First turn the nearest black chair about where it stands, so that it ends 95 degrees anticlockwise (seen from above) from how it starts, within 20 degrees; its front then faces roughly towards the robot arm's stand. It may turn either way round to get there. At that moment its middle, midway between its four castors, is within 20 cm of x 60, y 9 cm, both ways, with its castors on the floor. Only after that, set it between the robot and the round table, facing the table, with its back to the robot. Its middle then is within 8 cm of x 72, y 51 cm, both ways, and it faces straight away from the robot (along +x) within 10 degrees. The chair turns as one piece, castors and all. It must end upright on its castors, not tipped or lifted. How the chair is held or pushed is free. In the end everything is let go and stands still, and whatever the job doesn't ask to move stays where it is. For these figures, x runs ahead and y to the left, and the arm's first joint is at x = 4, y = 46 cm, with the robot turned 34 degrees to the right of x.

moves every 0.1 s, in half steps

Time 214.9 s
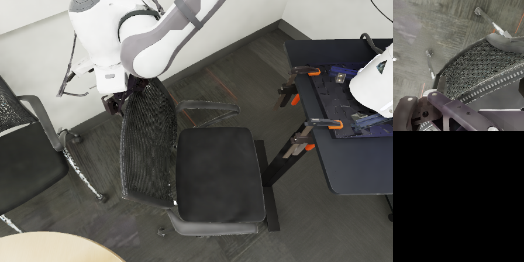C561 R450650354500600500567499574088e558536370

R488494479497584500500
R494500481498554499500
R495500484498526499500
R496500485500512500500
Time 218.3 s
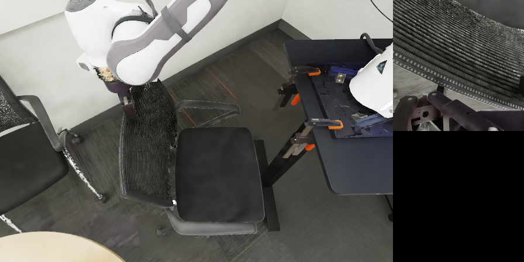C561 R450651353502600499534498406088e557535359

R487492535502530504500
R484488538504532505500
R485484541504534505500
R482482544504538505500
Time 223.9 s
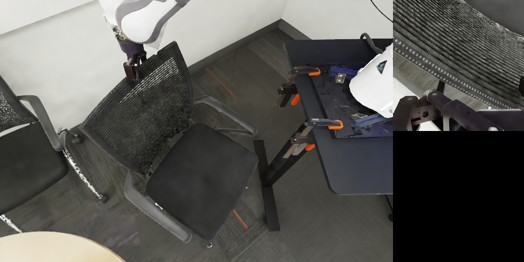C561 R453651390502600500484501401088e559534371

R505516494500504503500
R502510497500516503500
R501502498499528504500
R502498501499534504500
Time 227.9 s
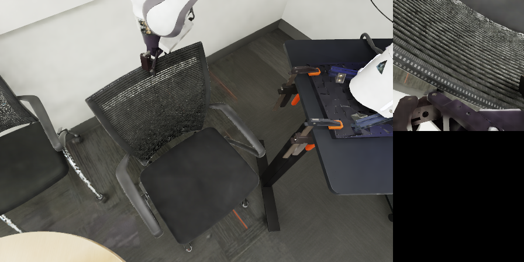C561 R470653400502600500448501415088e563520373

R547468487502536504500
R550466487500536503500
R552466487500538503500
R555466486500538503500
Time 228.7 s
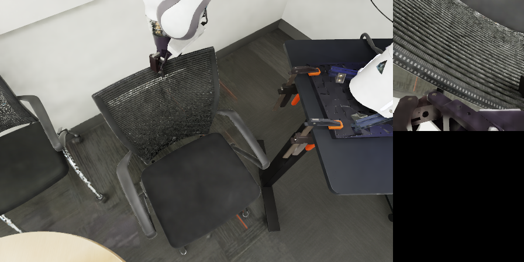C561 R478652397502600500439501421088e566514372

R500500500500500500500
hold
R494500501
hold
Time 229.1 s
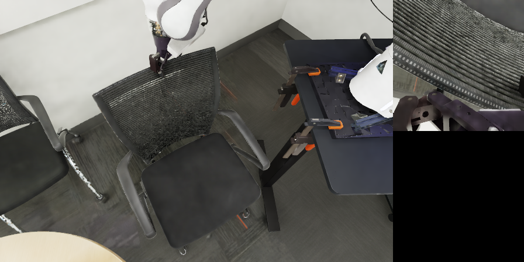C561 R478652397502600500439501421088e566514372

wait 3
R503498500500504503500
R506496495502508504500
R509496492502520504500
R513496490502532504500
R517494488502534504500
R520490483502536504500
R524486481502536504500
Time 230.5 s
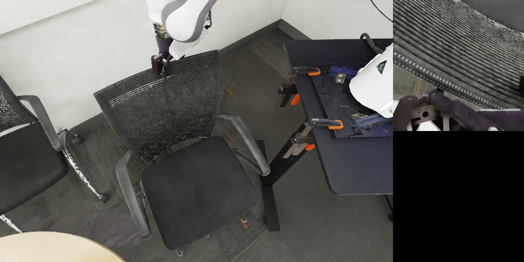C561 R481652395502600500434501425088e567512371

R541470478500538503500
R546468479500538503500
R547468477500538503500
R551468475502540504500
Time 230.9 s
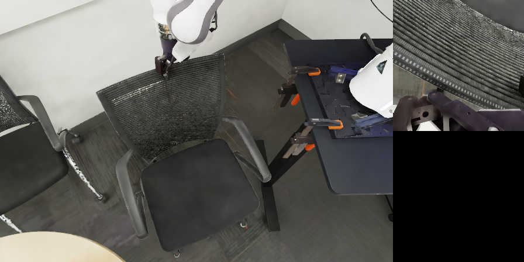C561 R485652393502600500430501429088e568509370

R552468474502540504500
R556468472502540504500
R500500500500500500500
hold
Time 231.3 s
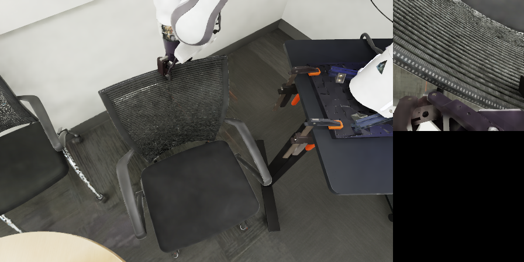C561 R486652392502600500429501430088e569508369

R485500506
R488500506
R491500508
R494500508
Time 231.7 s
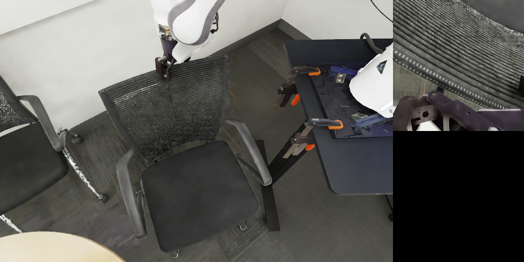C561 R485652392502600500429501429088e569509369

R496500509
R497502510
R497502510
R500500503500506503500
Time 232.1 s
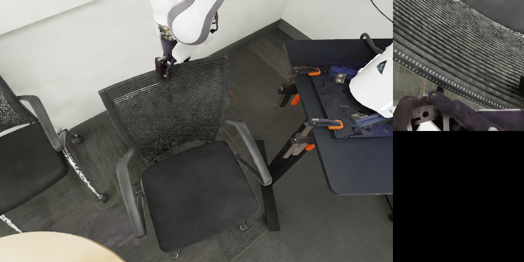C561 R485652392503600499430501429088e569509369

R504500495501512506500
R505500494501524506500
R507500490501534506500
R512496487501534506500
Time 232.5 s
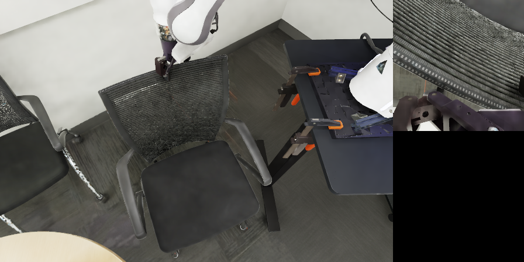C561 R485652392503600499429501430088e569509369

R515492484501536506500
R520490480501538506500
R525486476502538504500
R529482474502540504500
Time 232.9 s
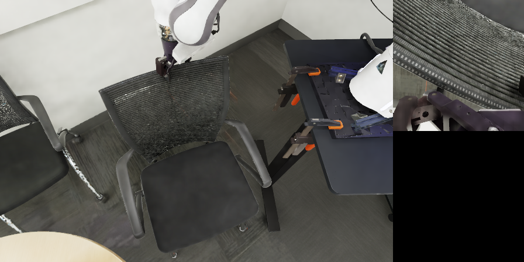C561 R486652391502600500427501431088e569508369

R533480472502540504500
R537476470502540504500
R540472470500540503500
R544472468500540503500
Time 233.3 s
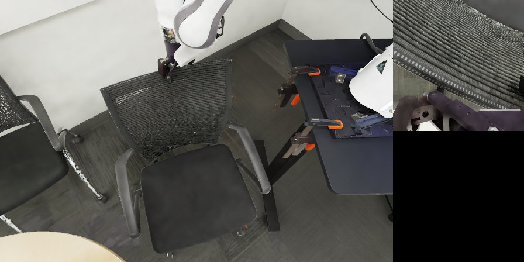C561 R488652389502600500424501435088e570507367

R547470467500540503500
R549470467500540503500
R551470465500542503500
R555470463499542504500
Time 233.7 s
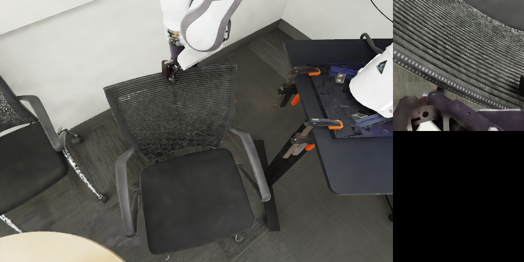C561 R491652387502600501420502440088e571505366

R557470460498542503500
R558470459498544503500
R559470454499542502500
R560468453499544502500
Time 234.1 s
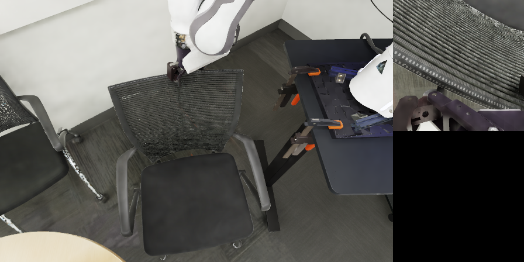C561 R496652383501600500416501446088e573502364

R500500500500500500500
R500500500
R496500502
hold
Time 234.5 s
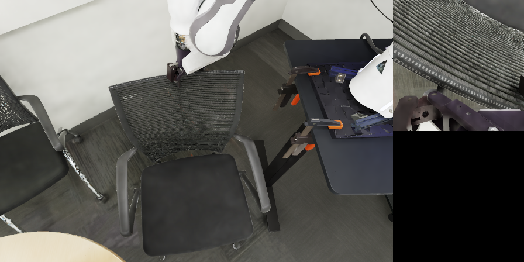C561 R496652383501600500416501446088e573502364

hold
R505500504
R506500502
R506500495500506500500
R507500488499510502500
R509500484499522502500
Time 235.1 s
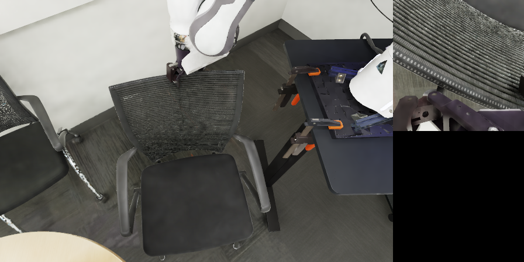C561 R496652383501600500416501446088e573502364

R512500481500532500500
R512496477500534500500
R516494472500534500500
R519490467500536500500
R525488464499538502500
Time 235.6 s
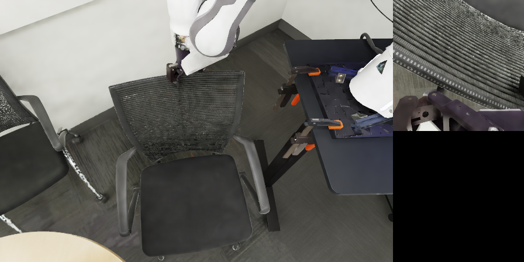C561 R496652382501600500415501448088e573502363

R529484462499538502500
R531480461499538502500
R534478461499538502500
R536474462499538502500
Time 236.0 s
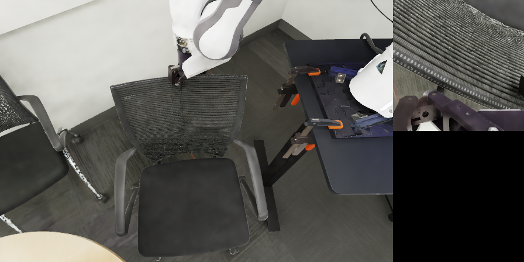C561 R498652379501600500412501452088e574501362

R540472460499538502500
R540468460499538502500
R542468457499540502500
R543470455499540502500
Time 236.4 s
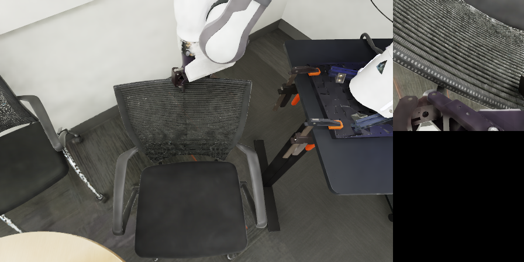C561 R501651376502600501410502457088e575499360

R543470452499540502500
R544470451498540503500
R544470448498542503500
R545470446498542503500
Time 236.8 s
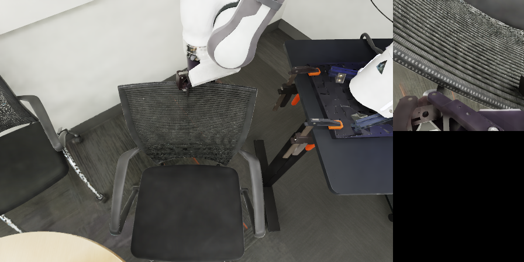C561 R505651371502600501407502464088e577497357

R546470445499542504500
R546470442499544504500
R547472440499544504500
R545472439498544503500
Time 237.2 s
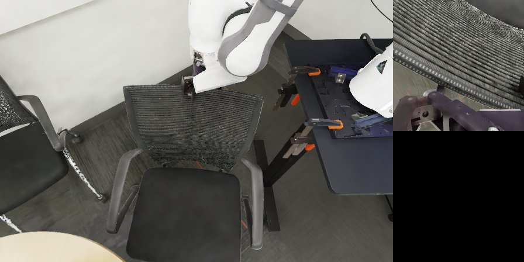C561 R510651365502600501404502472088e579495354

R543472439498542503500
R543472439498542503500
R541472441498542503500
R541474441498542503500
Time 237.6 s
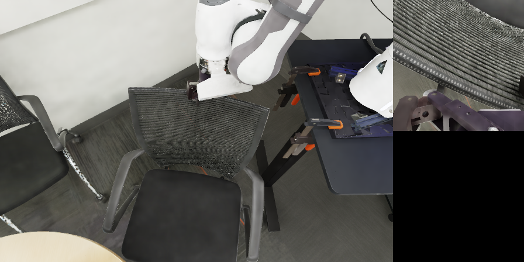C561 R514651359502600501402503480088e581494350

R541474438499542504500
R541474438499542504500
R542476437498542503500
R541476435496542505500
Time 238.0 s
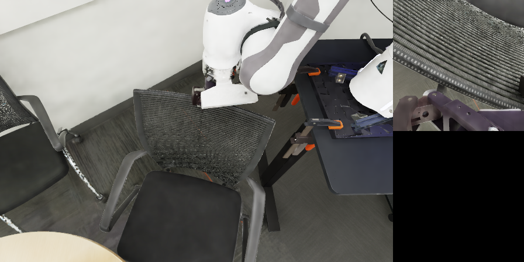C561 R518651352502600501401502489088e583492346

R541476435496542505500
R542478437498540503500
R543478435498540503500
R546480435498540503500
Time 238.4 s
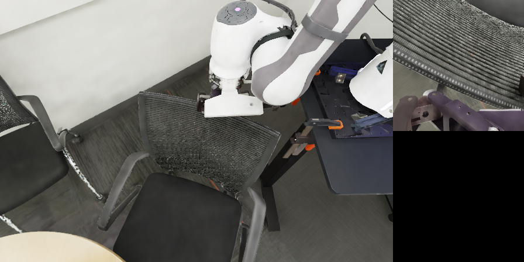C561 R522650344502600501400502498088e585491343

R547480433498540503500
R547480433498540503500
R550482433498538503500
R550484433498538503500
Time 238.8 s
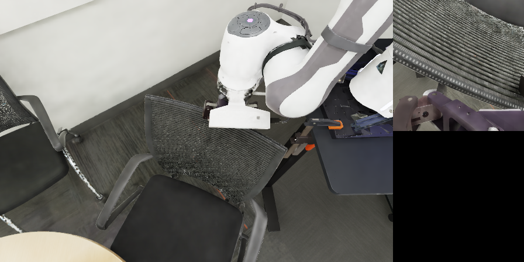C561 R526650336502600501400502507088e588490339

R551484431498538503500
R553486432498538503500
R554488431498538503500
R557488430499538502500
